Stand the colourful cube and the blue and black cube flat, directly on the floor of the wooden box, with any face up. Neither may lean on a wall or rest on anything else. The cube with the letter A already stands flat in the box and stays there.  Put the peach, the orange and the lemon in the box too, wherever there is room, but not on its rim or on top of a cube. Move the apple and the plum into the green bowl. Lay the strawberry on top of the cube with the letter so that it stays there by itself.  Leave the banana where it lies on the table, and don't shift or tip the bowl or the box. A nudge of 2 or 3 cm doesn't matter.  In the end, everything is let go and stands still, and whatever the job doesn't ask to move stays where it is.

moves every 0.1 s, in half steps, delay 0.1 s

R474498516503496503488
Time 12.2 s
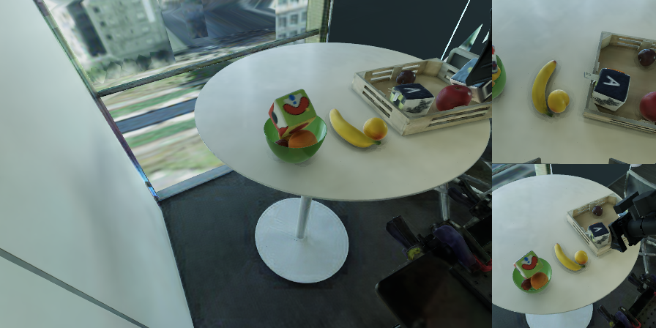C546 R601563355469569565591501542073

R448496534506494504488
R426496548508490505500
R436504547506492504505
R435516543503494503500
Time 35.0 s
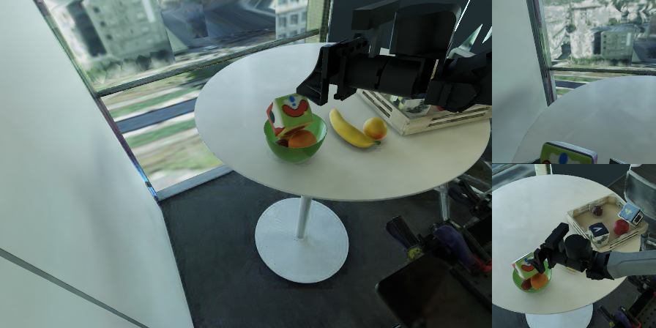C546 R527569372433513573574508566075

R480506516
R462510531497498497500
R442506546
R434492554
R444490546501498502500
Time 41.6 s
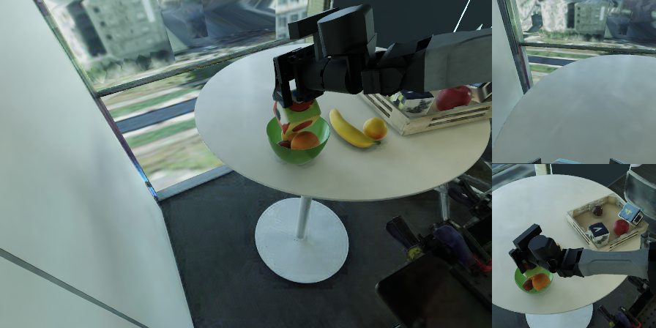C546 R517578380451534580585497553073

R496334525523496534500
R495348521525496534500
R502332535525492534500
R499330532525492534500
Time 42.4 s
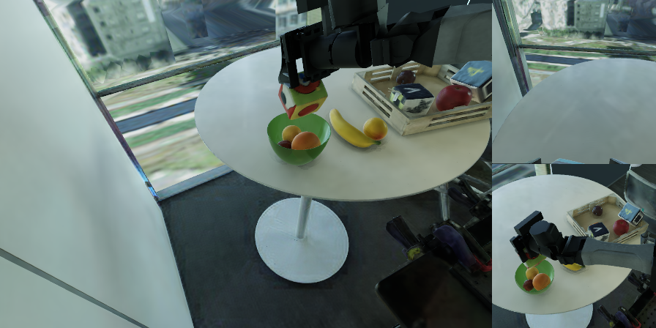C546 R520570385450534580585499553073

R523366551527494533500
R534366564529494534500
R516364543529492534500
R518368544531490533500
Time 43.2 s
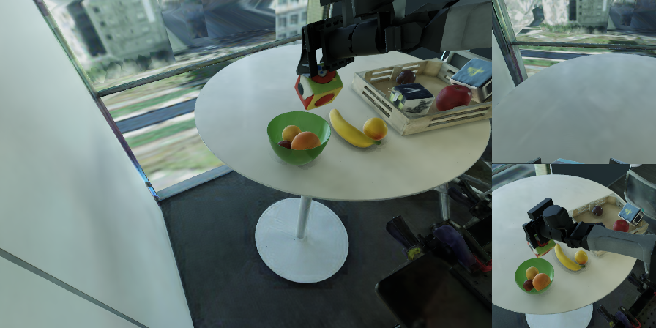C546 R535572401451536579585503552073

R492360518536492529500
R477358506537488531500
R477356506537490531500
R477356508537492531500
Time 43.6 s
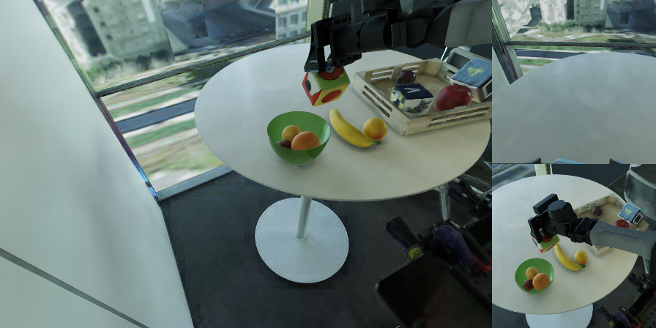C546 R537573402451537579585503552073

R478354510539492531500
R480352509539492531500
R480352509537492531500
R482358509536494529500
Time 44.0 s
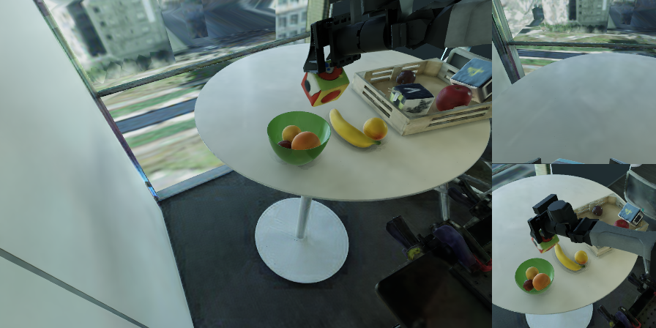C546 R537572402449535578584503554073

R508370529534496528500
R535390549530498525500
R555426563522500520500
R555460563516502514500
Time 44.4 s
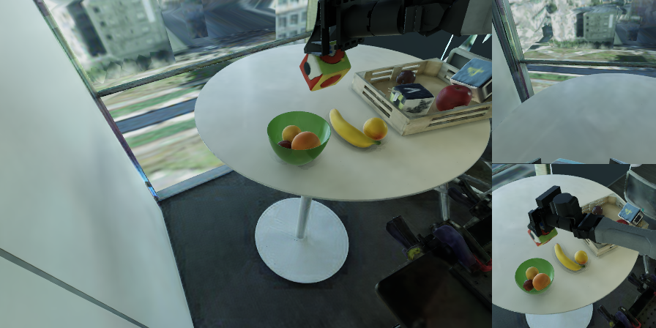C546 R539559405444524579582505557073

R559482562512502509500
R554488555511500507500
R556490556511498507500
R540488547511498507500
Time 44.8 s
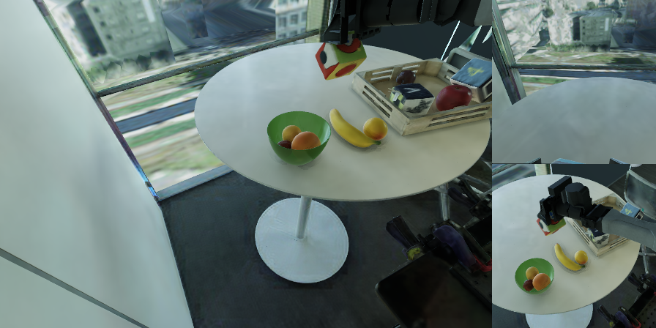C546 R550560412445524580583506555073

R551488552511498507500
R556492554511498507500
R564496560511498507500
R553496553511500507500
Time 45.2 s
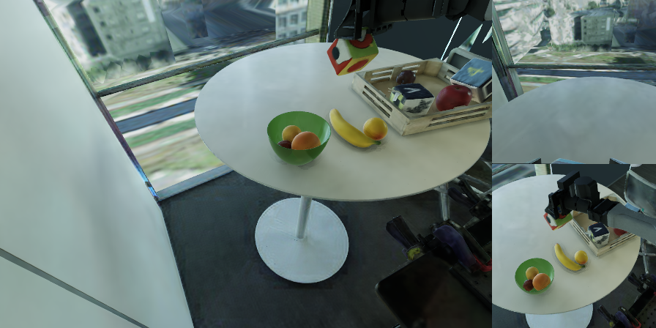C546 R560559418445524580583506556073

R555500552510500505500
R555504552510498505500
R563508556508496504500
R551508552508498504500
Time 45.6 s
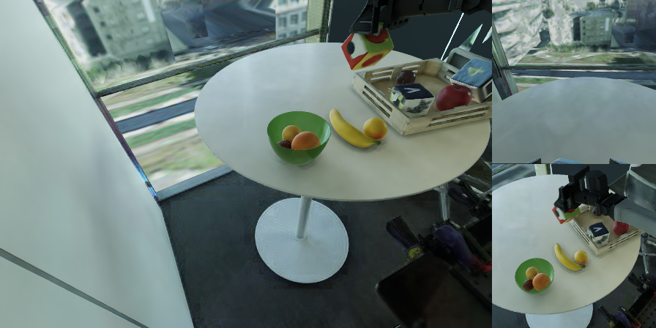C546 R570559423445523580583507556073

R558512555508500504500
R560516555508498504500
R568520558507498502500
R556518554507498502500
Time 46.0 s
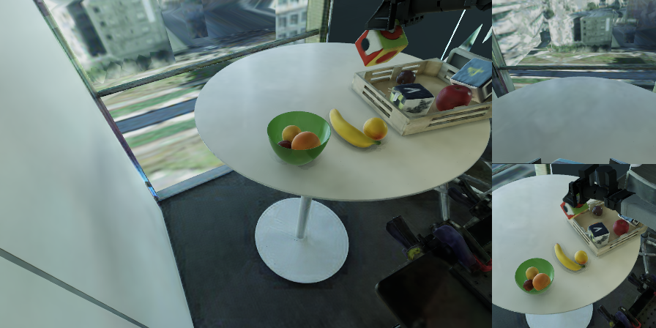C546 R581560427444523580583508555073

R560518555507500502500
R561522552505500502500
R568528554504502501500
R556530550
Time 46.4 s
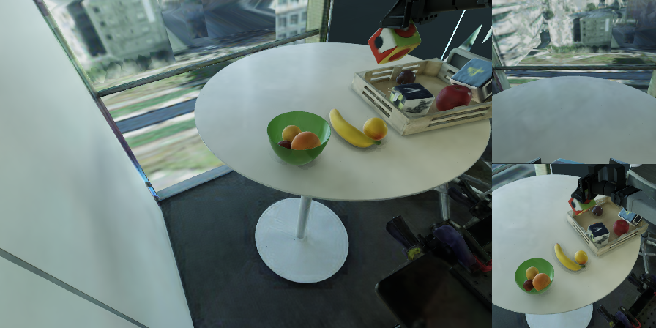C546 R591561432445523580583508555073

R547554547499504498500
R535576543495502498500
R526582542493502498500
R514596539490502497500
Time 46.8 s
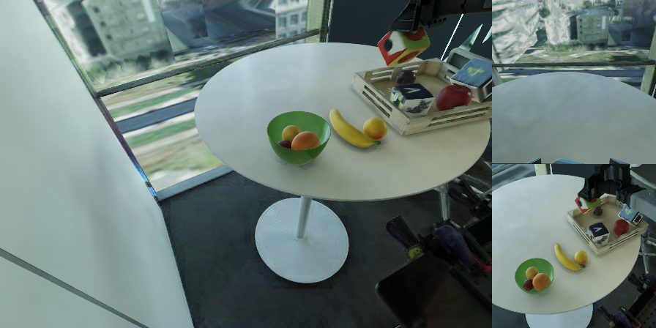C546 R598568435446526580584508553073

R511596536490504497500
R510586535493504498500
R507578531493504498500
R506572528495504498500
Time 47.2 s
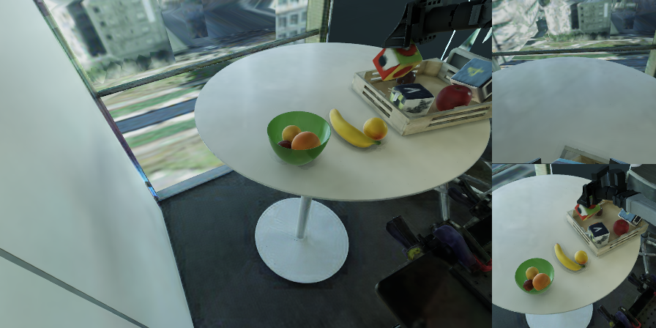C546 R598579436447532578584511553073

R504568528496504499500
R503560526
R503558525497504499500
R503552525
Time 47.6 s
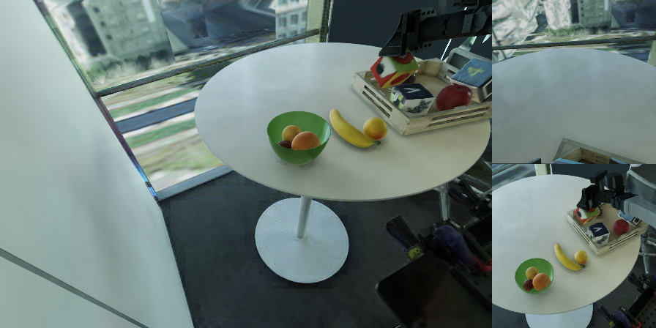C546 R598584436447535577584512553073

R502552523
R502554523499506498500
R499558522
R499562522497504499500
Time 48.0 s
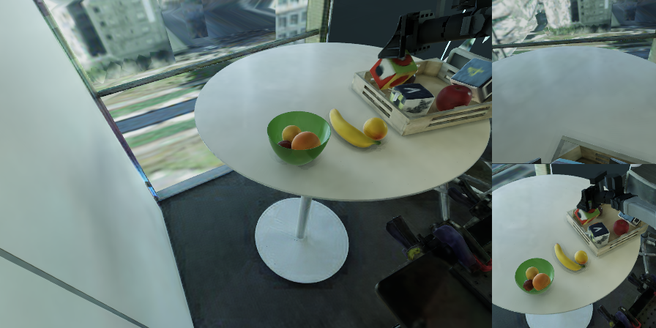C546 R598585436447535577584512553073

R499562522
R499558522
R499550522
R499544522
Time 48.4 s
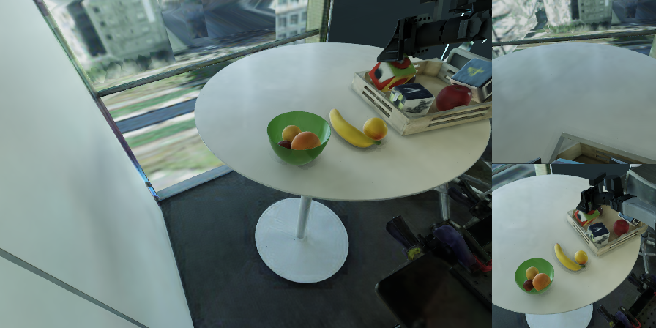C546 R597588437447537576584513552073

R500536519
R502516516504504501500
R500494513506504500500
R503492509504504501500
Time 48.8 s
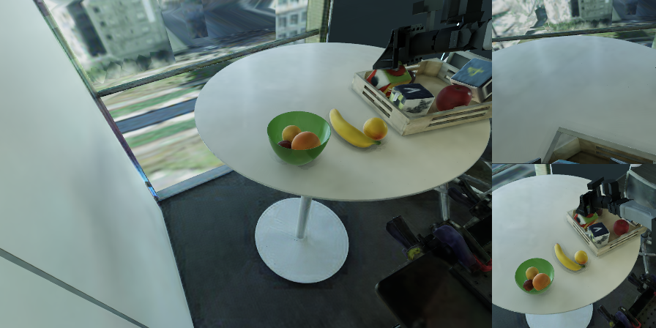C546 R597593438447537577585513552073

R502496506
hold
hold
hold
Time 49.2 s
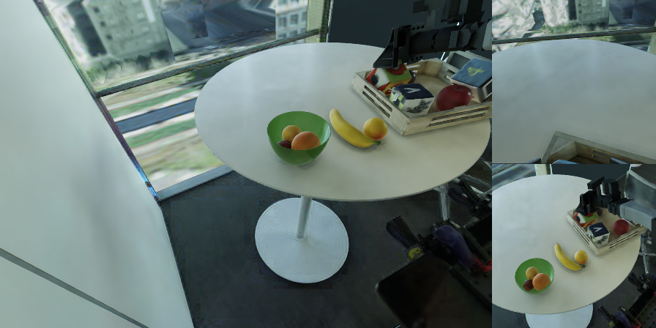C546 R597593439448536578585512551073

R497500510507500502514
R494500519514500503500
R495500521517500505500
R495502517517500505500
R495504510515500505500
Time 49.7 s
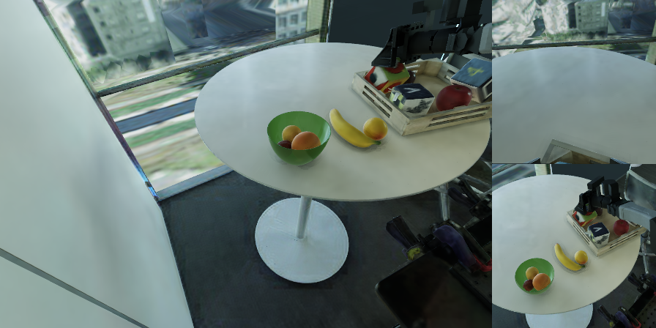C546 R597592442448530580585509552074

R495502508515500505500
R495504508517500507500
R495504508517498507500
R495506508517498507500
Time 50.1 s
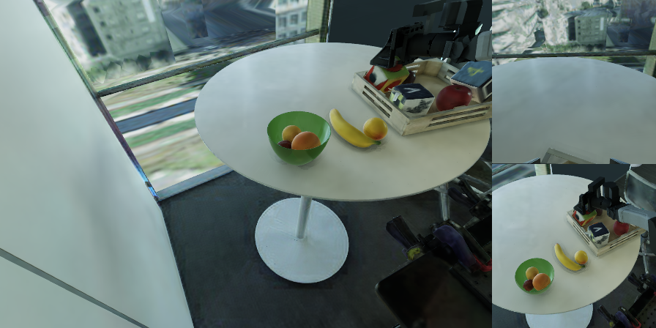C546 R596592444448521583585506552074

R495504508517498505500
R495504504517498505500
R496504501515498505500
R496504499515498505500
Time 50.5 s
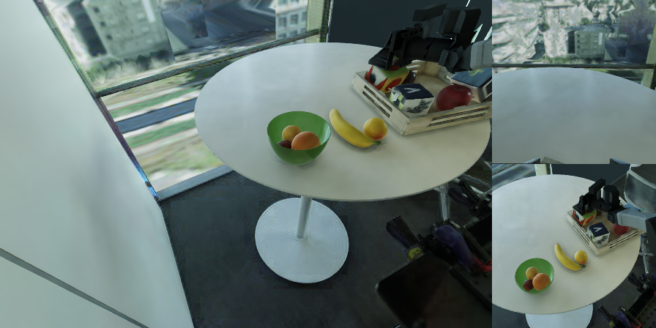C546 R596592446447513584585503553074

R496504499517498505500
R496504499517498507500
R496506499517498507500
R495506498517498507500
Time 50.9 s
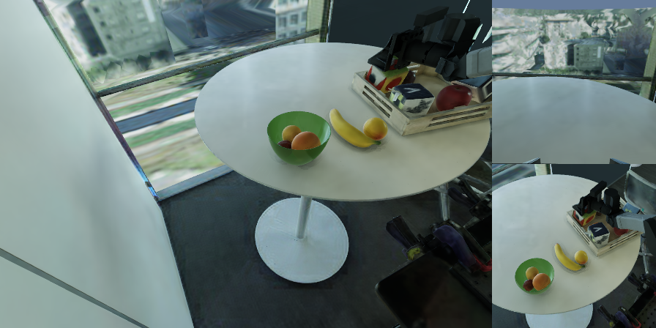C546 R596591447447504585585500553074

R497506497517498505500
R496512495512498504500
R496520495508498504500
R495524493
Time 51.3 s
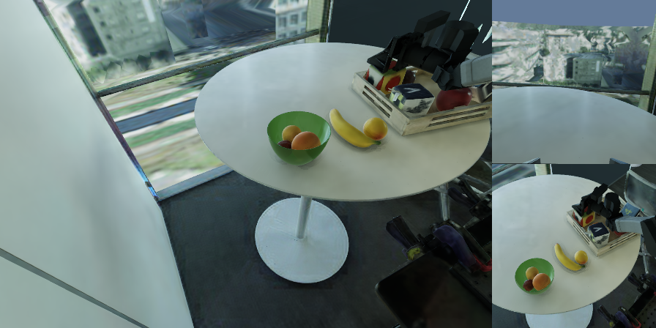C546 R596591448447495585585497553074

R497524492
R497520492
R497520492
R497520492
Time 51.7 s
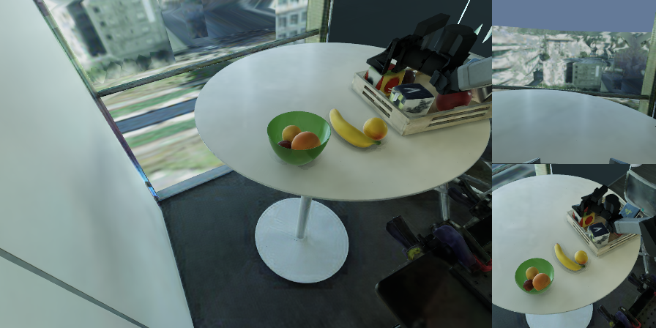C546 R596591448447493585585496552074

R497522492
R497522492
R498518494
R498512494
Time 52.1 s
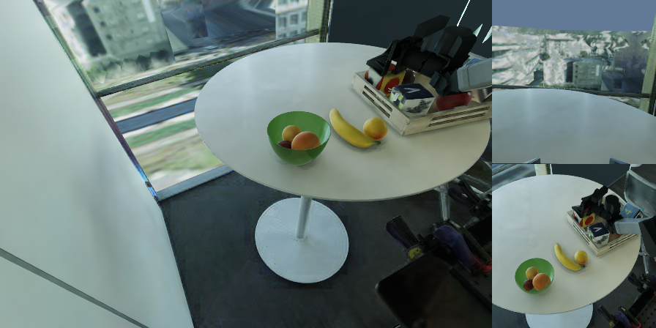C546 R596593447447494585585498553074

R499508496
R499506498
R499506498
R500506500
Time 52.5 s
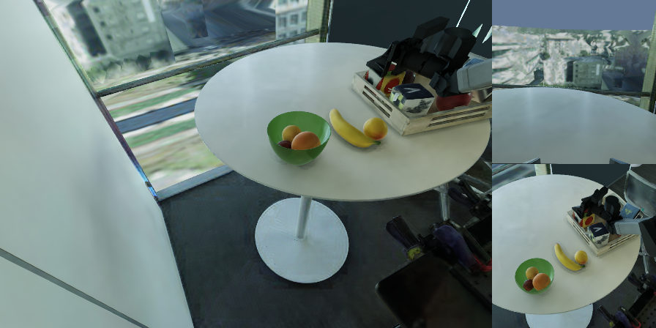C546 R596593447447494585585498553074

R500506500
R500504500
R500504500
R500504500
hold
R500504500
R500504500
R500504500
R500504500
R500504500
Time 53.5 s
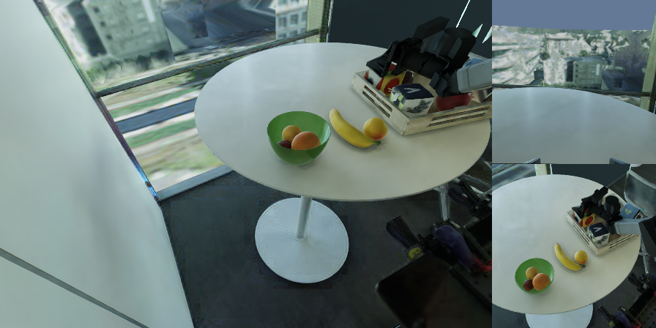C546 R596593447447494585585498553074

R500504500
hold
R500504500
R499480498502500499500
R501456497504500501500
R501424496
R501392496502500499500
R477382478496498495500
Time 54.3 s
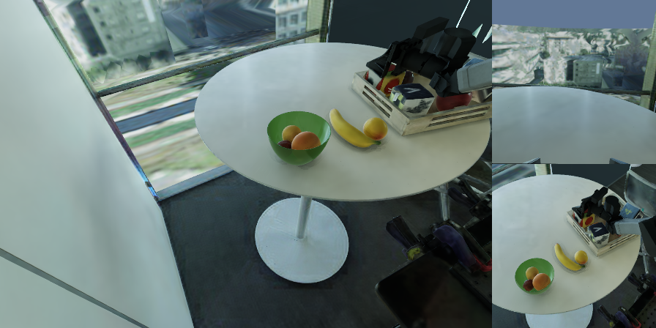C546 R596594447447497585585499553074

R453374464493494492500
R443370459497492491500
R435382451497492491500
R440400447496494489500
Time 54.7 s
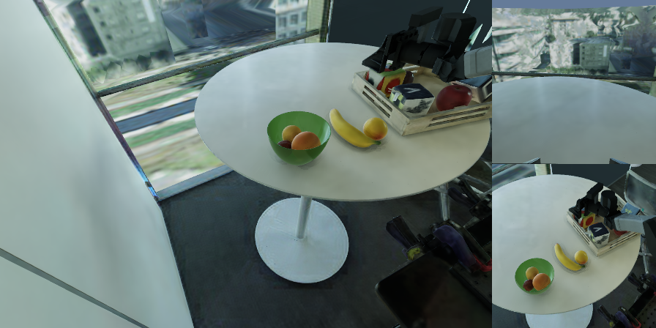C546 R586588440442509581581502558074

R447418443493494488500
R470426460498498490500
R473430455497500491500
R471432449496500489500
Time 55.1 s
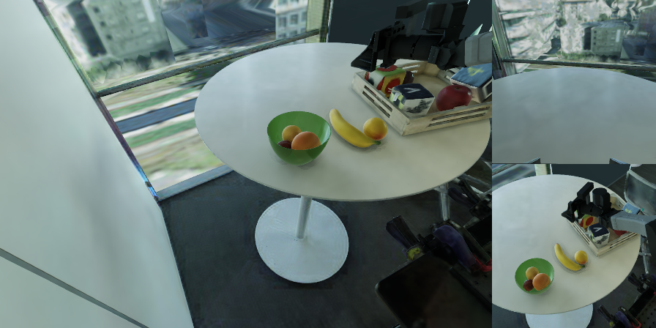C546 R576587433438519576578503563074

R467430444493498488500
R455424435495494485500
R452420432495494485500
R462418442497496486500
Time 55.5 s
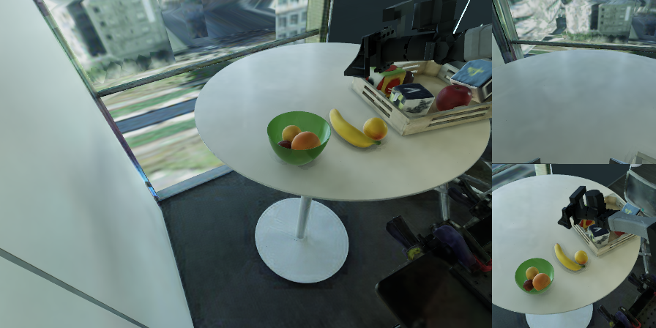C546 R567590422436534569575505566074

R464412443498496488500
R467404444500496487500
R472396453502498489500
R470392447504496488500
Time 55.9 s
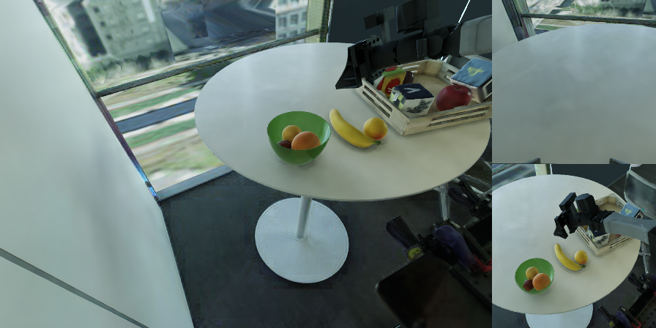C546 R559592411437549560571507570074

R469394443504496488500
R475400449505496490500
R476402445504496488500
R474406441502494487500
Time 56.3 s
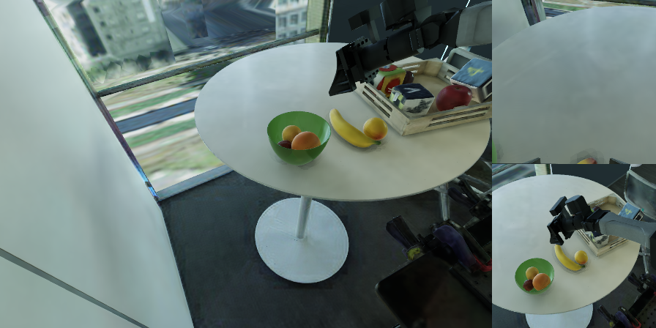C546 R552591400438559552568507573074

R482406449505496490500
R480408444504494488500
R480418439502494487500
R486418450502496489500
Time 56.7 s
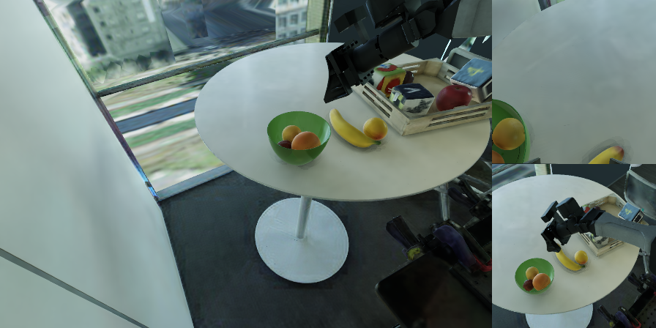C546 R547588389441568544564507576074

R482424445502496487500
R484438438498496484500
R490452450499496485500
R485468446496496484500
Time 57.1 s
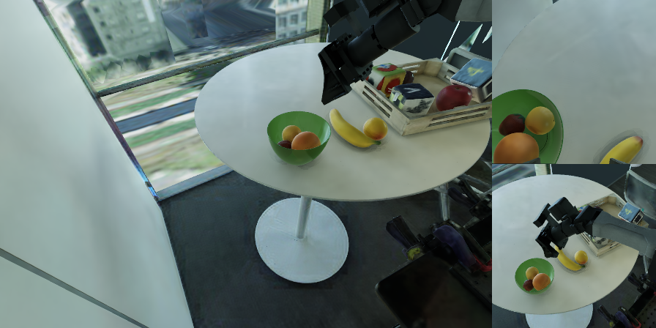C546 R542581378444573538560505580074

R482484445494498483500
R481488447494500483500
R475488454498500488500
R475484466502502493500
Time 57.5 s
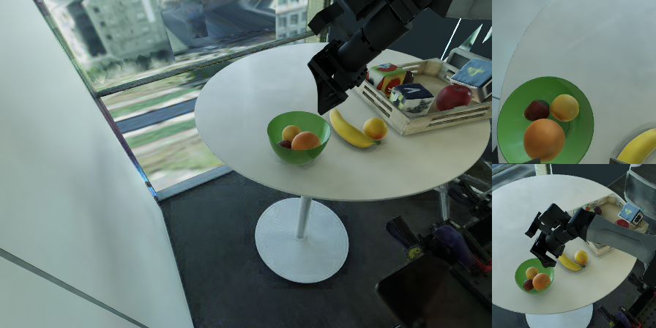C546 R537583368449581530556504583074

R479482482504504499500
R481478494507506502500
R481474500508508504500
R480470503508506505500
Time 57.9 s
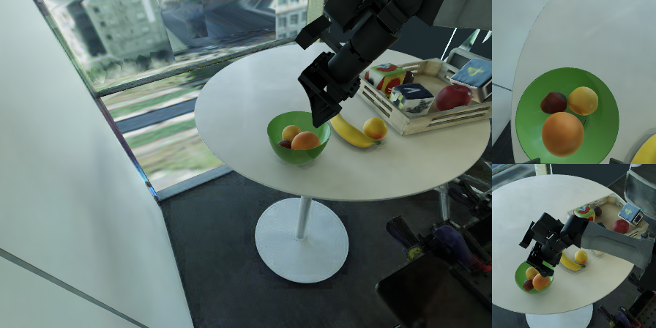C546 R534585363453584528555504583074

R479468506509506507500
R481468505509506507500
R482470504509506507500
R481470505509504507500
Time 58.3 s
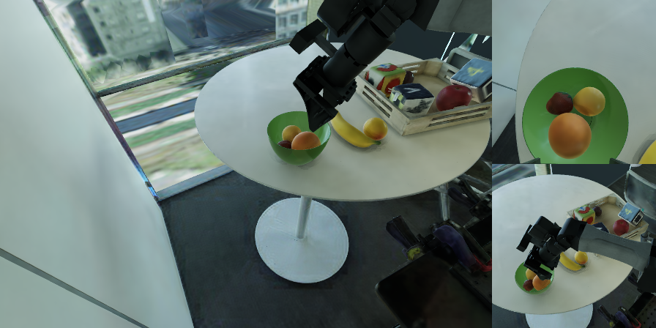C546 R532586361453584527555504583074

R484468508509504507500
R487468511509504507500
R491466516510506509500
R493466517510506509500
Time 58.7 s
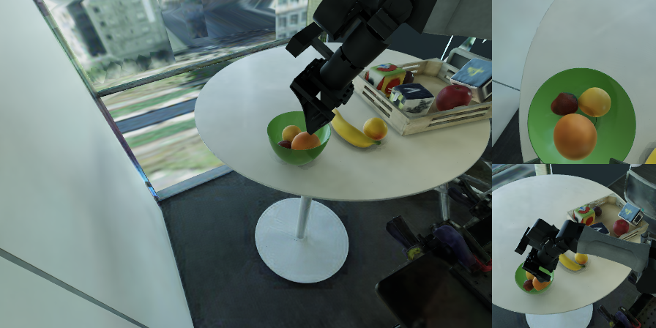C546 R531586360453584526554504584074

R491464516510506509500
R492466518510506509500
R491466516510506509500
R492470513509504507500
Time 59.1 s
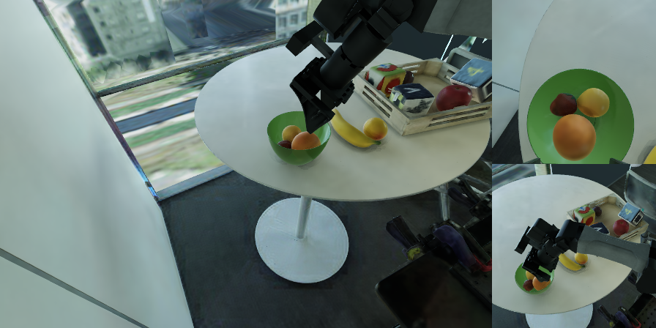C546 R531585360453584528556503583074

R493474511508502505500
R493478509506500506500
R494482506504500505500
R497490503
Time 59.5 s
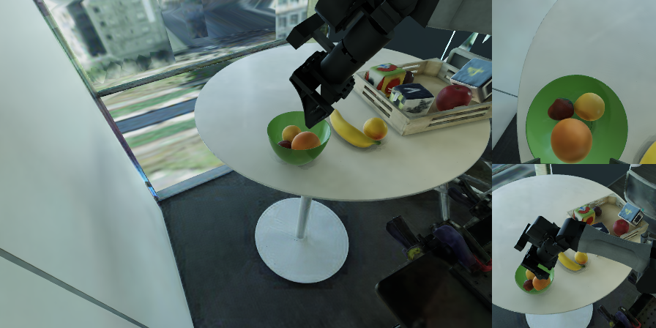C546 R530583362452582531557502582074

R496492501
hold
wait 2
R494528500494502500500
R487558500487506498500
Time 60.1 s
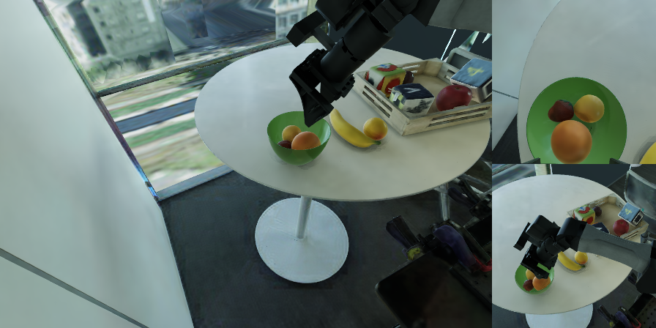C546 R530582362451582531557502582074

R485576501482508498500
R489596500482506492500
R491606499483502487500
R494600496484500486500
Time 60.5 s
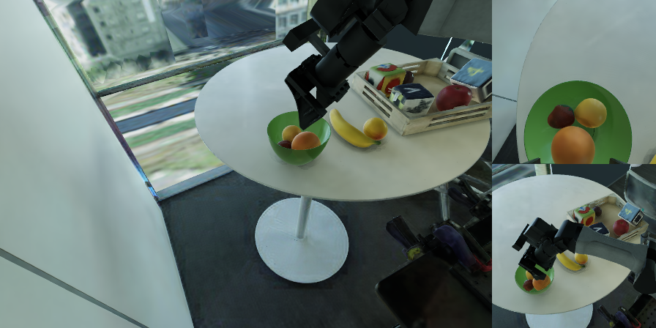C546 R528588363452582531560505580074

R499586496485500488500
R497570497488498491500
R495560498491498493500
R493554498491498493500
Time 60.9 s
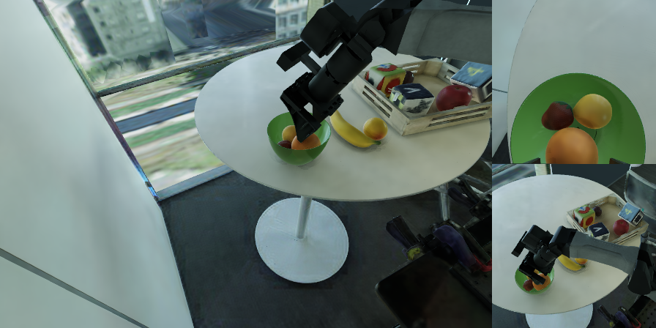C546 R527596363456585528560505580074

R491552499492498495500
R492550496492498495500
R497550492491498493500
R497548492491498493500
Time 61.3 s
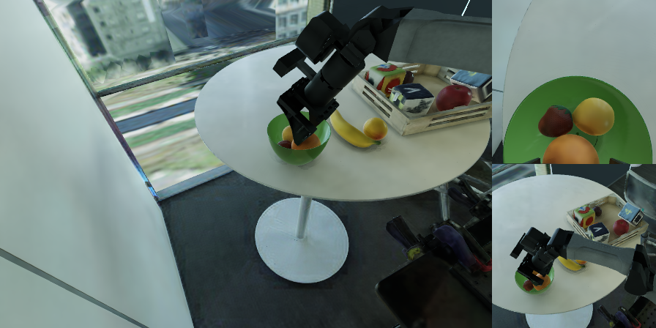C546 R526599364456585528560505580074

R497544492491498493500
R500540489491498493500
R505536485491498493500
R508538482488498491500
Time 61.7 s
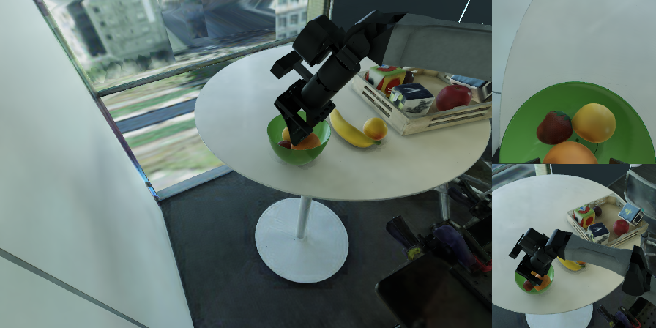C546 R525599366455585528560505580074

R509538484488498491500
R509536484488498491500
R509534484490498491500
R507528485491498493500
R506514487494498496500
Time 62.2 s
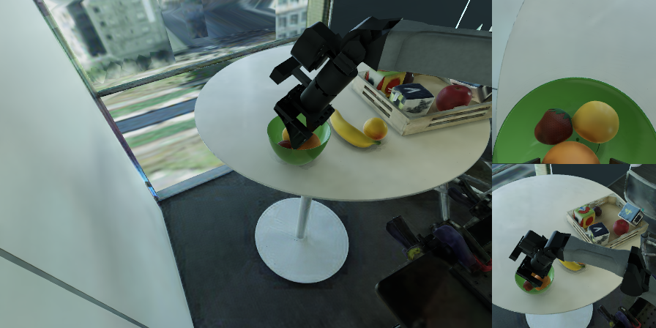C546 R525604365458587525560506579074

R503502490
R501498496
R501498496
hold
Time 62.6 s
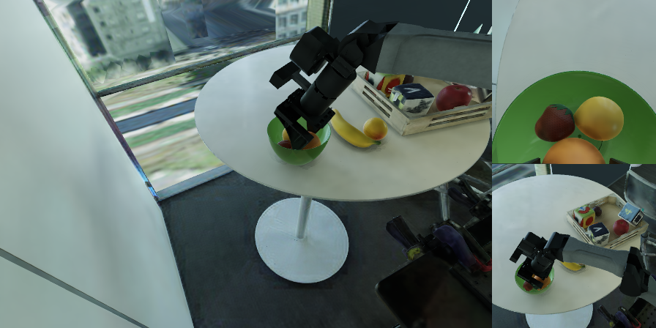C546 R525604364458588524560507580074

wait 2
R503498501500500500495
R503498501500500500495
R502498499500500500495
R503498501500500500495
